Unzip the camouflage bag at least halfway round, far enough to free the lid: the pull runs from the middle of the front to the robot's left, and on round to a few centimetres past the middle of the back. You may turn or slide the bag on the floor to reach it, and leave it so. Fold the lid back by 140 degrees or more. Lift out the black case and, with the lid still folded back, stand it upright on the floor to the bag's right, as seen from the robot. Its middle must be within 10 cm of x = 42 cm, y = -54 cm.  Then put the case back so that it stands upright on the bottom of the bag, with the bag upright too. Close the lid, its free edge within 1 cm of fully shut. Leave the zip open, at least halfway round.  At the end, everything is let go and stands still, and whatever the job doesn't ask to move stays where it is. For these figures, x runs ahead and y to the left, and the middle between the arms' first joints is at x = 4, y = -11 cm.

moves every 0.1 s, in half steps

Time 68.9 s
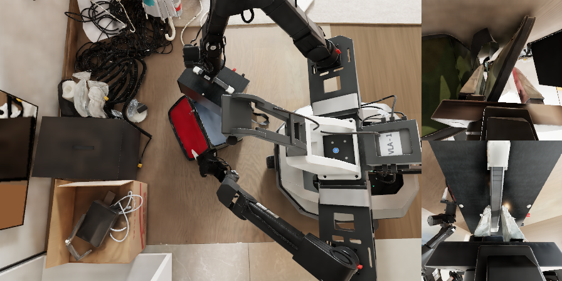C580 R505721356502600497553501585019 L487784295445556562416468455059

R476494573504478504490
R475496571504476504490
R477496570504476502490
R478498574506476502490
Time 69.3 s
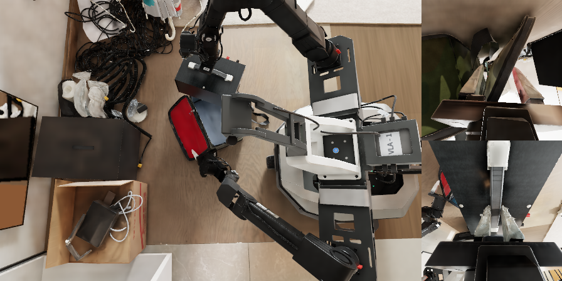C580 R502721365501600496533503594019 L487784295445556562416468455059

R480498576506478502490
R480498576506480502490
R480498576504480502490
R480496576504478502490
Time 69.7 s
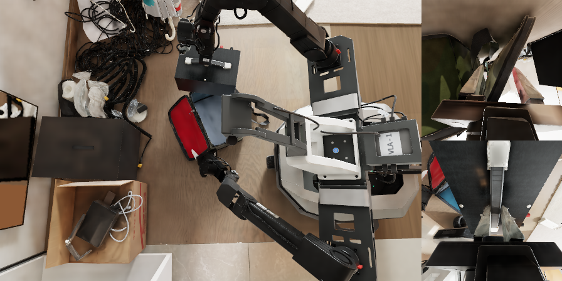C580 R500721373502600496515503599019 L487784295445556562416468455059

R480496578506478502490
R480496578506478502490
R482496580506476504490
R482494580506476504490
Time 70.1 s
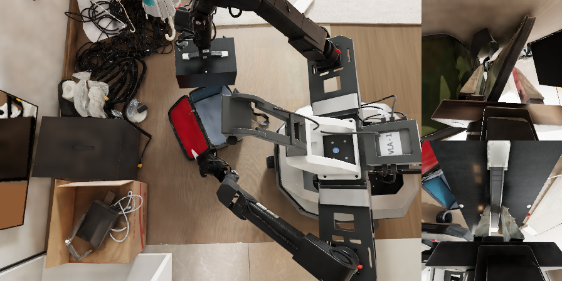C580 R497722384502600496491504599019 L487784295445556562416468455059

R482492582506478502490
R484492582506478502490
R484492584506478502490
R484492580506480504490
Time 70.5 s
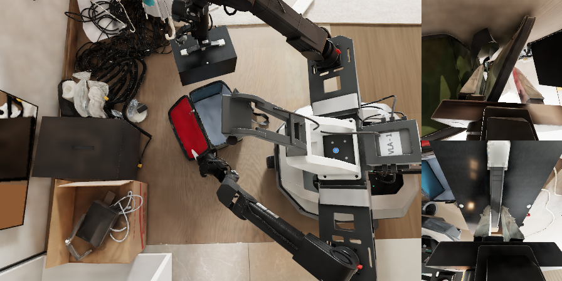C580 R494722393502600496470505595019 L487784295445556562416468455059

R489490566508490504490
R491498556508494502490
R493500548506494502490
R493502544504494502490
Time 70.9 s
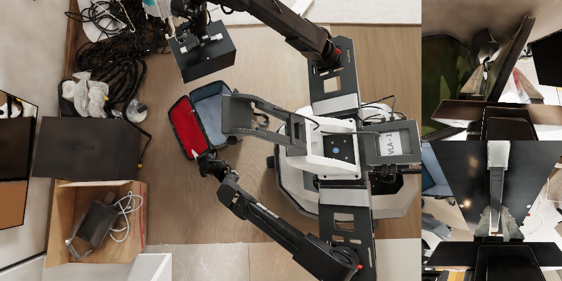C580 R493723397503600497462504592019 L487784295445556562416468455059

R495502540
R495502536506504504490
R495500534506506504490
R497500530506504504490
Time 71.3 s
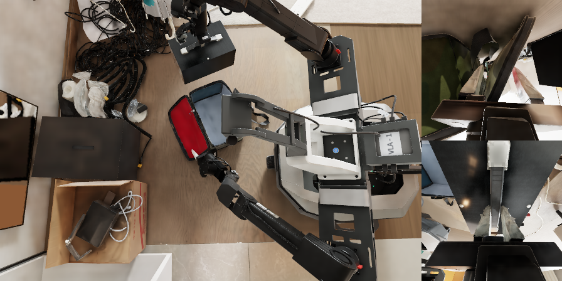C580 R493727399503600496460505592019 L487784295445556562416468455059

R497498530506504504490
R497498528506506502490
R497492526506506502490
R497488524506504502490
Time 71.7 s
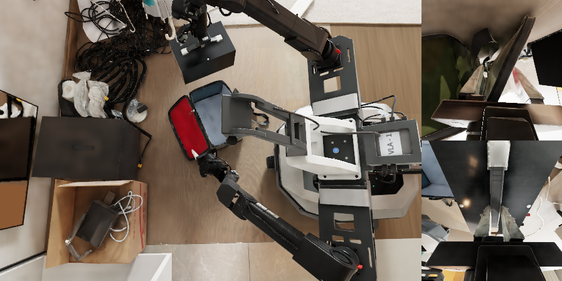C580 R493729400503600497461504592019 L487784295445556562416468455059

R495486524504504504490
R495484524504504504490
R495484526506504504490
R495484526506504504490
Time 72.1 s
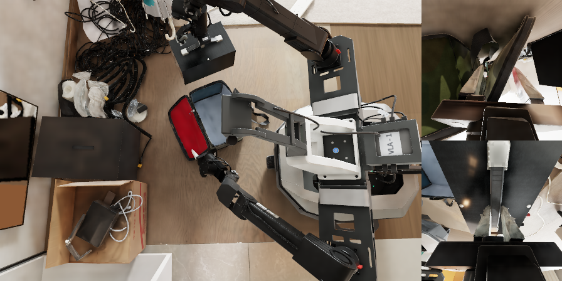C580 R493729399503600496461505592019 L487784295445556562416468455059

R495484526506504504490
R494486520504502504490
R494490512
R494494504
